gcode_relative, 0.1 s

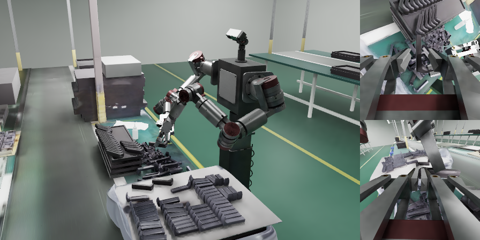R 464 177 201, 30 90 -32, 94 -34 -8, 5. L 514 189 207, 23 -53 -82, -55 -76 34, 40. Camera 930 1680 888, -32 -88 -34, -94 34 0

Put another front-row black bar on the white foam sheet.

T1 G91 G1 X0.0 Y0.0 Z0.0 A0.0 B0.0 C0.0 S0.0
T2 G91 G1 X0.5 Y-1.6 Z-2.4 A0.0 B0.0 C0.0 S36.8
